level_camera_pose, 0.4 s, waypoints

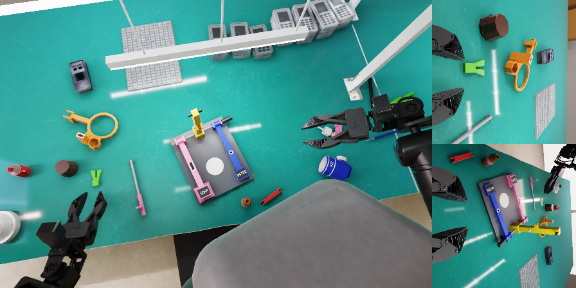R 274 711 229, -85 53 -4, -5 0 100, 40. L -403 818 58, -5 53 85, 100 -2 8, 43. Camera 861, 0 96 27, 100 0 0
R569678307415553496495500600040 L399704265495553585600498508043

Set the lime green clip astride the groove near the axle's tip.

R569678307415553496495501600040 L397705262491554583599499512044
